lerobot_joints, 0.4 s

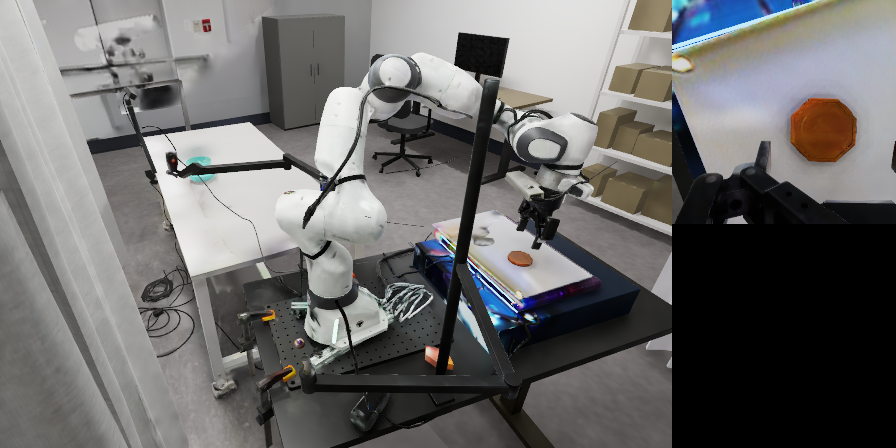R joints 57 -37 109 -109 38 108 -13, -42 -562 214, 4 15 -99, 96 -28 0, 87. Camera -766 255 836, 81 -28 -51, -33 -94 0
{"j1.pos": 56.8, "j2.pos": -37.2, "j3.pos": 108.5, "j4.pos": -109.4, "j5.pos": 37.6, "j6.pos": 107.9, "j7.pos": -13.2, "grip.pos": 100}

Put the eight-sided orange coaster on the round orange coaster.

{"j1.pos": 61.2, "j2.pos": -32.8, "j3.pos": 103.2, "j4.pos": -108.6, "j5.pos": 33.2, "j6.pos": 102.9, "j7.pos": -10.2, "grip.pos": 100}
